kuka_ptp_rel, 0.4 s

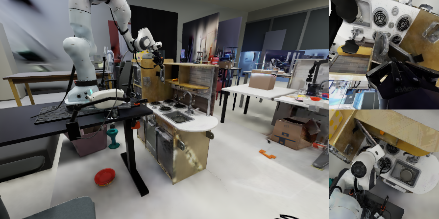R joints -29 8 35 -139 -20 179 10, 615 106 393, 54 12 -83, -24 97 -1, 1. Camera -20 -1099 480, 45 82 -34, 88 -48 0

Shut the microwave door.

PTP_REL {A1 17.28, A2 6.11, A3 -19.44, A4 9.73, A5 -10.79, A6 -0.65, A7 15.94}
GRIP(0.6)
